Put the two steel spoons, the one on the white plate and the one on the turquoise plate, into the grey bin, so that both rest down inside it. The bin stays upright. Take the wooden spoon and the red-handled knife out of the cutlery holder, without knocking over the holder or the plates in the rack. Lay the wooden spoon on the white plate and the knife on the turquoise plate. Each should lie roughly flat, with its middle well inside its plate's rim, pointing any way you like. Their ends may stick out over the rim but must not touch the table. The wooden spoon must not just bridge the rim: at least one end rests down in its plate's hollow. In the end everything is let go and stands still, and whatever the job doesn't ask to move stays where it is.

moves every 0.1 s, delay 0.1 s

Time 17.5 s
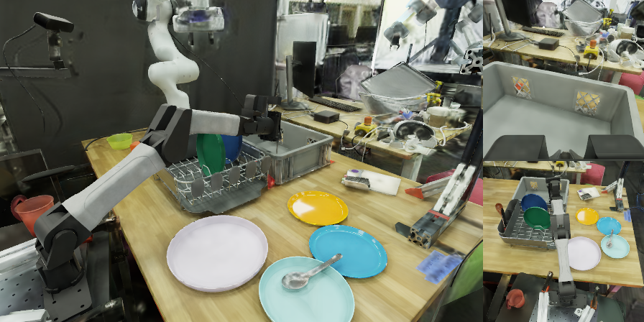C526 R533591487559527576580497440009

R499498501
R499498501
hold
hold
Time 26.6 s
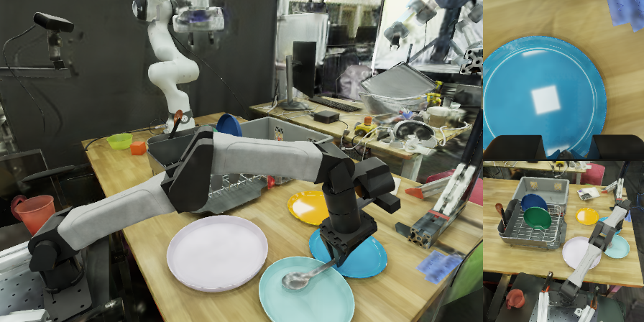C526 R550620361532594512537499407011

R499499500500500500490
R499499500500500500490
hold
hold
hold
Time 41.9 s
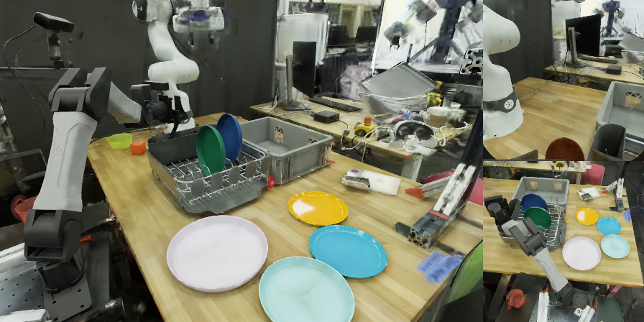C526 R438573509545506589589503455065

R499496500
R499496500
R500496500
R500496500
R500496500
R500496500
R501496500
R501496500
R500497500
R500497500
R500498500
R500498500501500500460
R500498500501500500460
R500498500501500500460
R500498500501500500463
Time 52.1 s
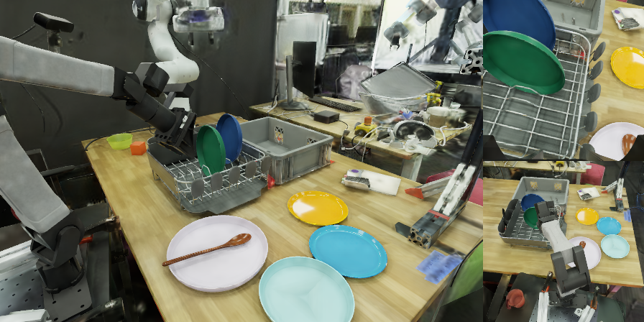C526 R458576422554569548574489433048

R463483576518503488500
R464485578519503489492
R464484580520503490500
R467486584521503491495
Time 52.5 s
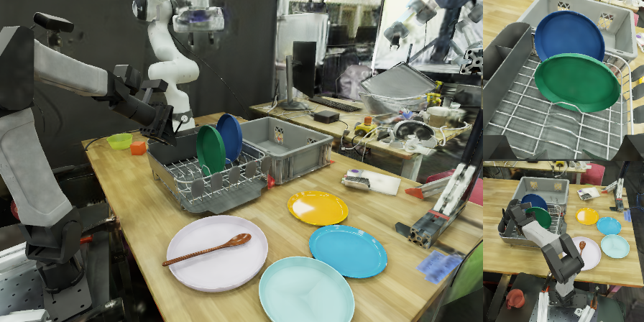C526 R443576444556560557577488437039

R469489587522502492500
R475495581521502494500
R481498575520502496500
R487496561517502498500
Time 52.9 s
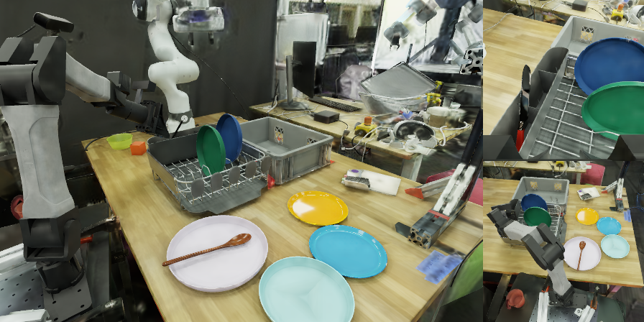C526 R432579468557549566578490439037

R490493550516502498500
R491490537514502499500
R491491530512501499500
R491492523509501499500
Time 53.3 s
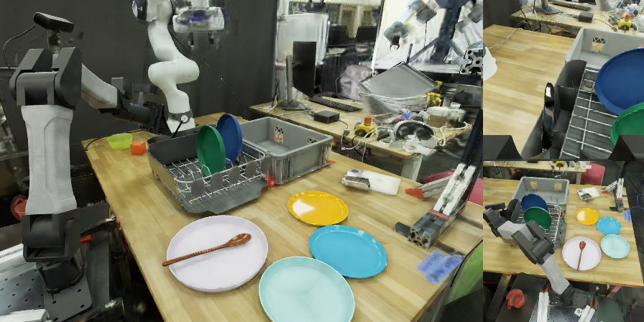C526 R430581482558542570578495438037

R492494519508501499500
R493495513506501499500
R494495510505501499500
R494494508505502499500
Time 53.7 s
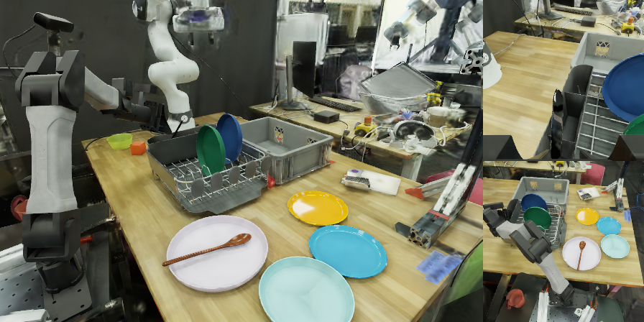C526 R429581486557540572579497438037

R494494507505502499500
R494495507505502499500
R494496506504501499500
R495496506504501499500
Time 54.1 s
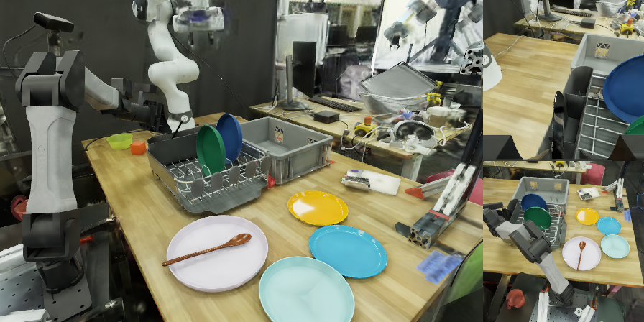C526 R428581487558538572578498438037

R498497504503501500500
R500497502
R501498501
hold
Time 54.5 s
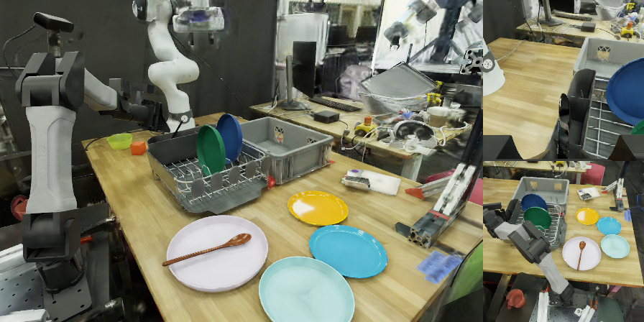C526 R428580488559536573578499438037

hold
hold
hold
hold
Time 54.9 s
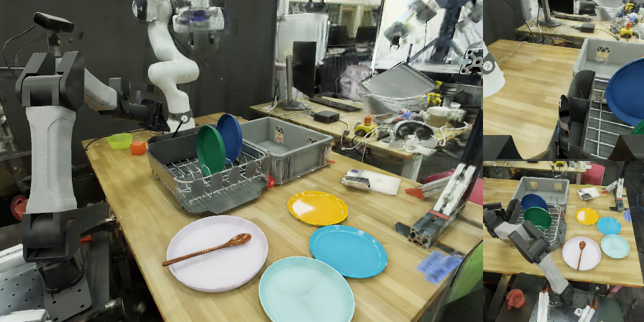C526 R428580488559536573578499437037

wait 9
R506503507499501499500
R512504514
R519506522498503497500
R524508524497503496500
R527509520496503496500
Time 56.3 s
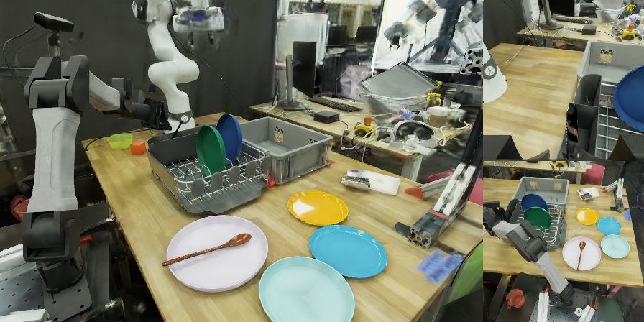C526 R428580495559534573577501437037

R526510514494503496500
R521509508494502497500
R517508506494501497500
R516512501494500498500
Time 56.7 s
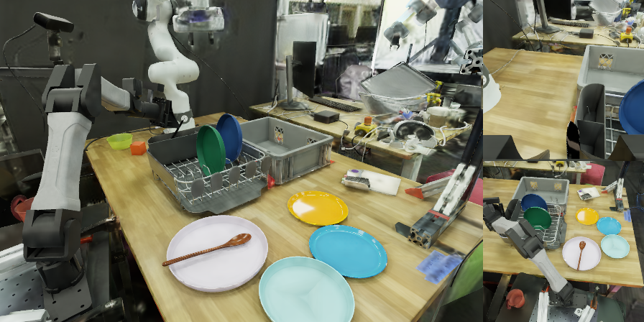C526 R434580502562532572576501434037

R516514499494500498500
R515515497493500498500
R514515496493500498500
R513515495493500498500
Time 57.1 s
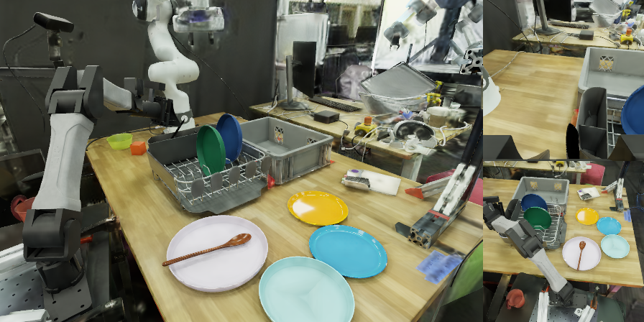C526 R435580503562531572575501434037

R512515494493500498500
R512515494493500498500
R512515494493500499500
R511515494494500499500
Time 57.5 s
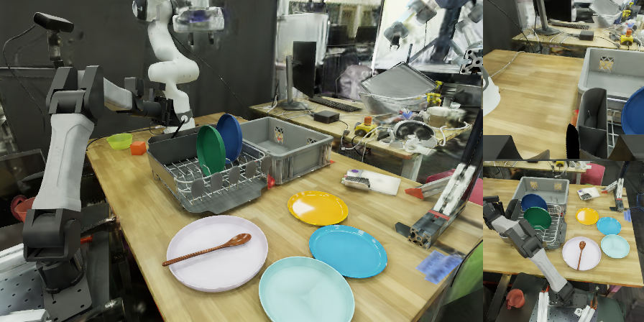C526 R435580504562531572576500435037

R510515494494501499500
R510514494495501499500
R509514494495501500500
R508514494495502500500
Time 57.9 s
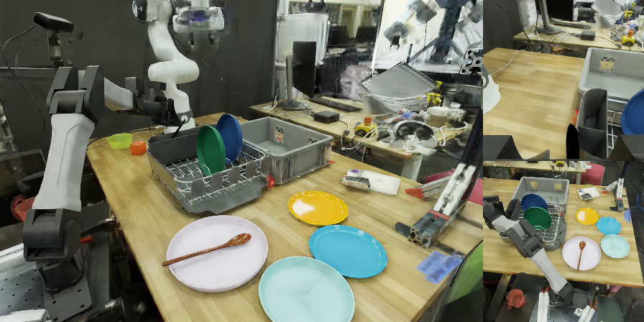C526 R435580504561532572577499436036

R508514494496502500500
R508514494496502500500
R506514494495502500500
R505514495496501500500
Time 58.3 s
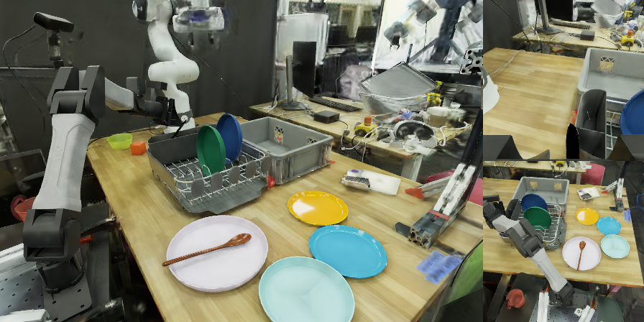C526 R436580504561532572576499436036

R505514495496501500500
R504514495496501500500
R503513495496501500500
R503513495496501500500
R499508493496501500500
R495502491496501500500
R490500486496501500505
R486498481496501500505
R484500476496501500509
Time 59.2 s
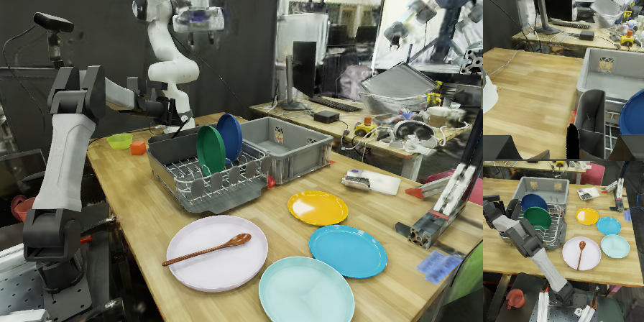C526 R437580503562532572576499435038

R482501473496501500506
R480486481501501500506
R480470487505500500500
R482469491506500500500
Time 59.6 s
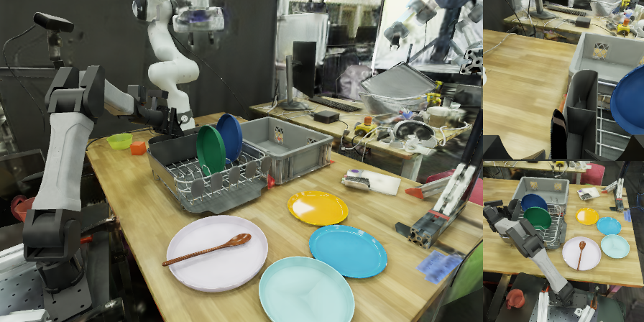C526 R437588497563539567575493434047

R482469494506500500500
R482469496506499499500
R482468497507499500500
R481468497507499500500
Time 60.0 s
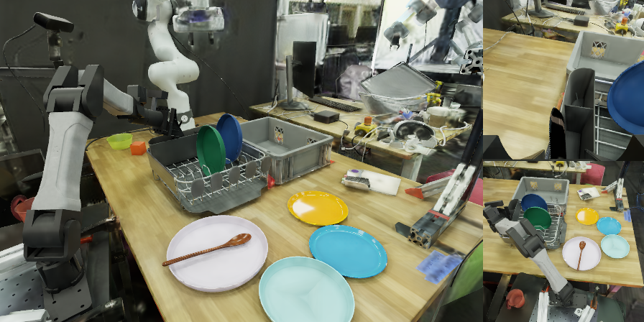C526 R437589496563539567575492434048

R481467497507499499500
R483467499507499500500
R487468503508499500500
R494472505508500501500
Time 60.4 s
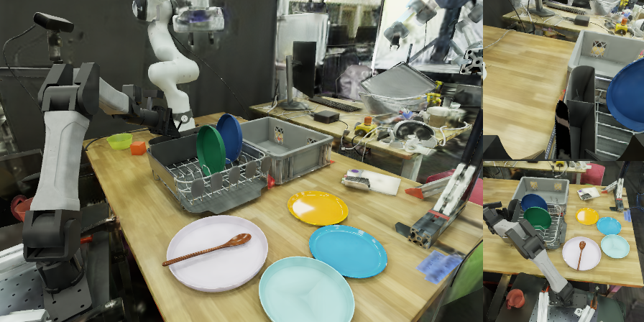C526 R432586494563539568576491435048

R500481504506501501500
R503491504504501501500
R502497504503501501500
R501498504
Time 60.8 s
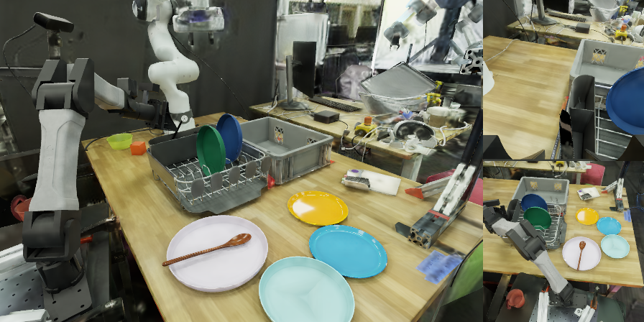C526 R432581494563536569575493435048

R502498504
R502498504
R501498504
R500498504
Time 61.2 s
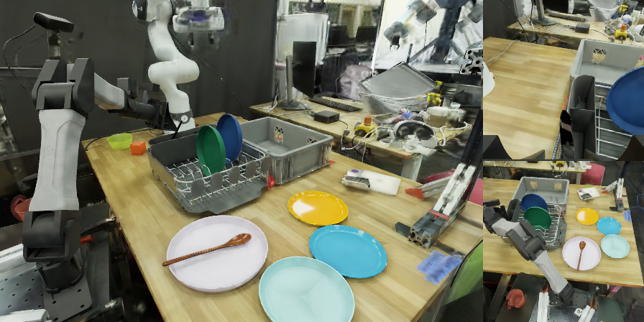C526 R432581494563536569575495434048

R500499503
R500500503
R500502501
R500504501
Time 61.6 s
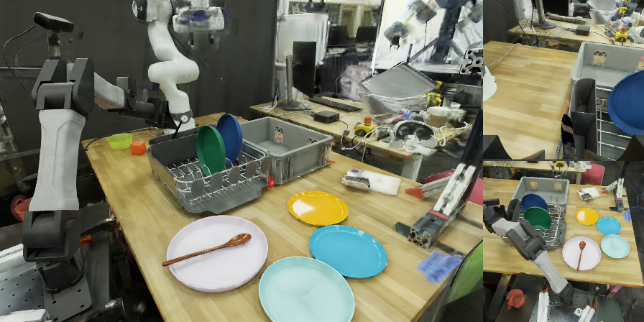C526 R432580495563535570575496434048

R500505500
R499505500
R499505500
R500505500
R500505499
R500505499
R504507502496498496500
R509509504493497493500
R511511507492497492500
R514512508493497492500
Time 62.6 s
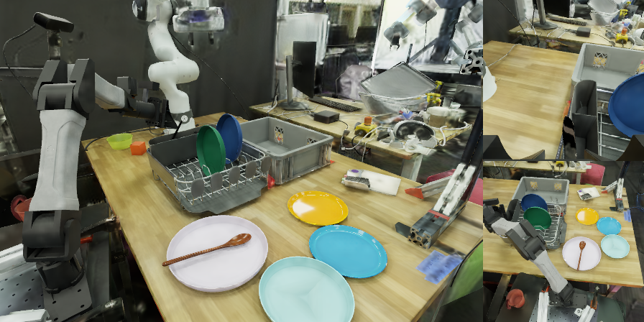C526 R432580496563534570576493435048

R515511508494498494500
R516510508496498496500
R514507508497498497500
R510507507497498498500
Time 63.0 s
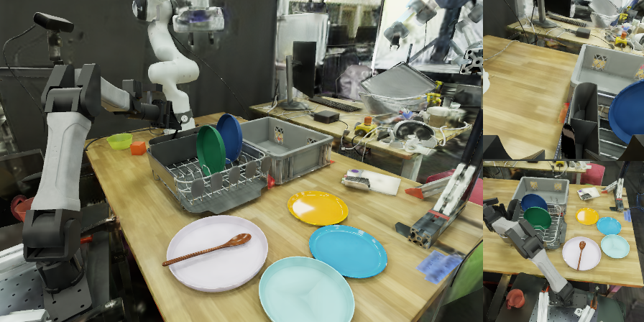C526 R436582498564534569575488435048

R506506506497498498500
R502506504497497499500
R501507501497497499500
R501507500497497499500
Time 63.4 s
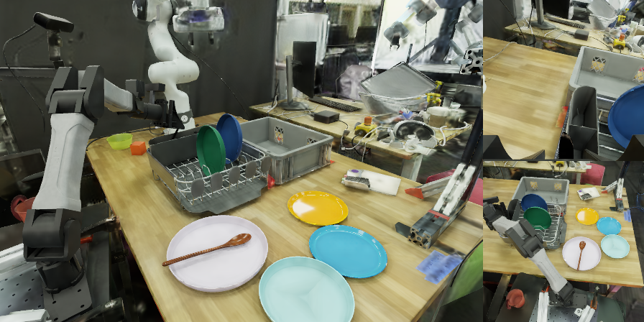C526 R438582500565533568575487435048

R501507500497497499500
R501508500497497499500
R501507500497498500500
R502507500
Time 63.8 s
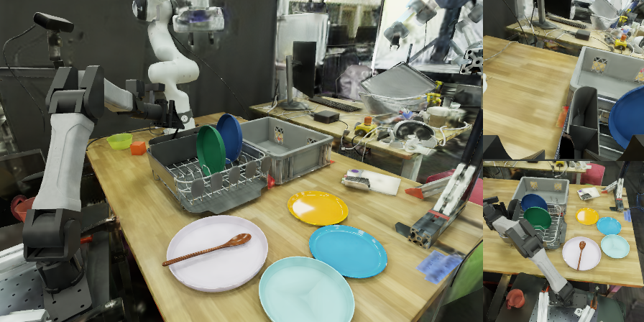C526 R438582500564533569576486436048

R501506499
R501505499
R500502499
hold
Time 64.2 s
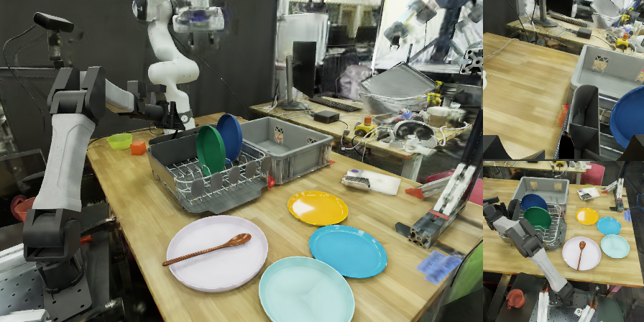C526 R438584500564534569576486437048

hold
hold
R500501499499500500460
R500501499499500500460
R500501499499500500465
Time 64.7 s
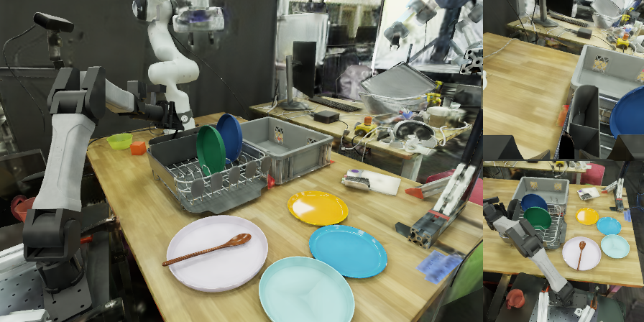C526 R438584500563534569576486437025

R500501499500500500486
R500501499500500500487
R500501499500500500487
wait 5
R501490502
R502479505501500499490
R504467509502500498490
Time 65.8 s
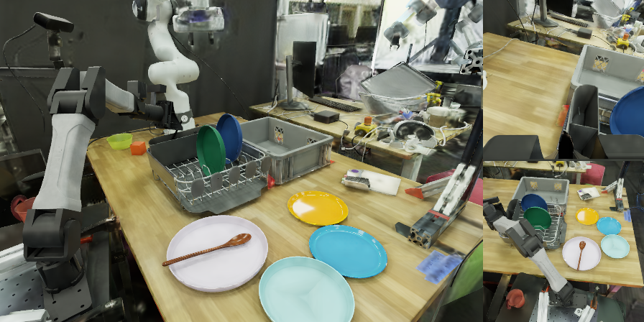C526 R438583500563534569576485437014

R505456512504500497490
R504447511505500497490
R504444508504500497490
R500440500503501497490
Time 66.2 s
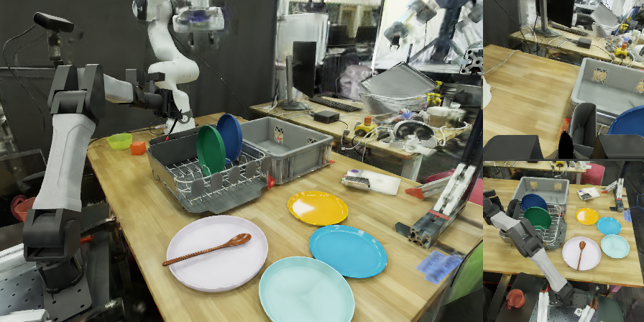C526 R439571504564530571577487437014

R497436494502501497490
R503445470499504500490
R509450449498506503490
R520463424496510508490
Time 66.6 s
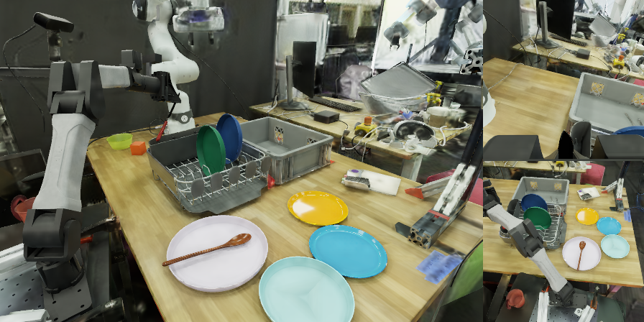C526 R439558503564529572577487437014

R529466410498513511490
R537470405500515514490
R538477406500515515490
R535487410500513515490
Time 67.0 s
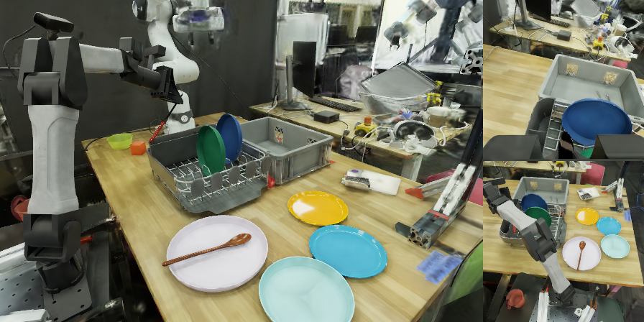C526 R449553477568541561570487430014

R531496413499511515490
R532502417498509514490
R535504421499507513490
R540506426500506511490
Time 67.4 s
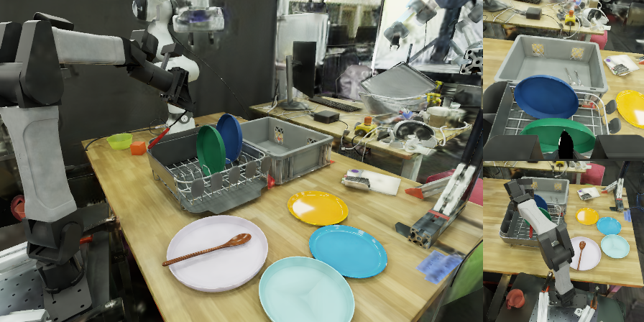C526 R463554449570553548561491421014

R542507429501505510490
R545508436501502507490
R546509441501500505490
R548509445501498503490
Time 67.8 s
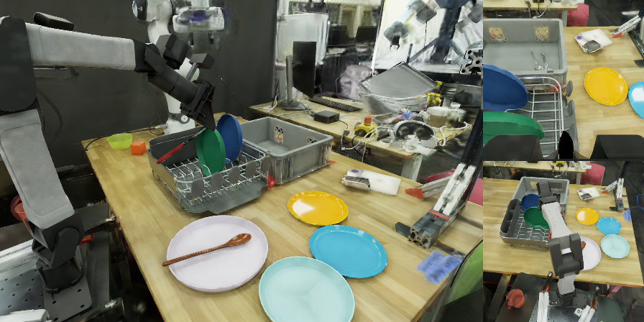C526 R481562423568564536551495414014

R552506450503497501490
R555503454504497499490
R558505456503497498490
R560512457501496498490
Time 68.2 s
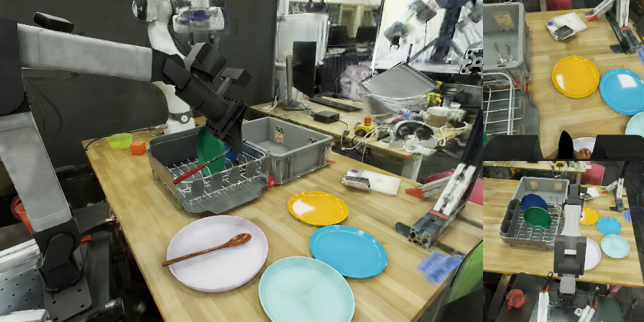C526 R499568401566569531545497411014

R562516456500496500490
R565511455500497499490
R570501455501497496490
R569499456501497494490
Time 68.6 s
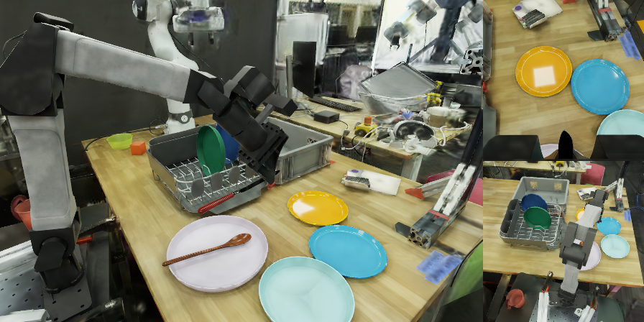C526 R517580382561575526541498409014

R567502455500498495490
R562512457499498497490
R557519459499498498490
R545530467499497498490
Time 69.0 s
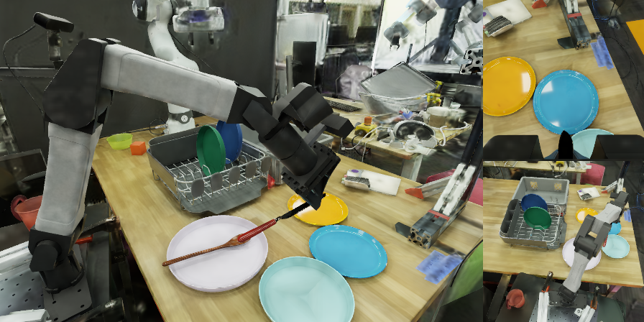C526 R538586365562574524539497408014

R536538474499497499490
R528541483500496498490
R530538489500497496490
R526528495500497495490
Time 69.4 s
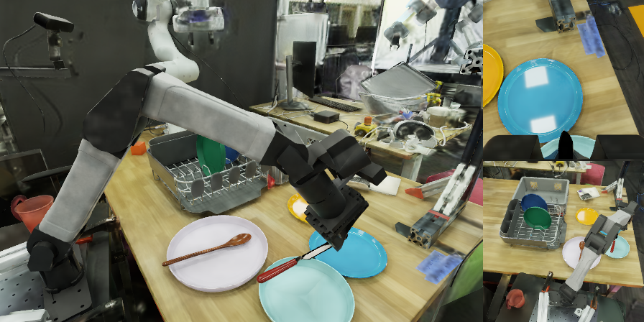C526 R545604355556579524539500408014

R524520498500498495490
R521509500500498494490
R521502501501499494490
R519497501501499494490
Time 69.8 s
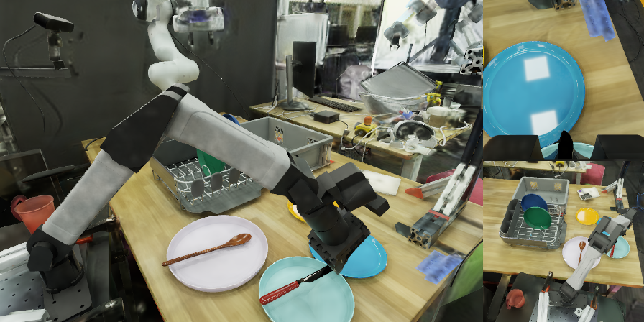C526 R546616354553581524540501408014

R517497500500499494490
R515495500500499495490
R515492500500499494490
R515491500500500494490
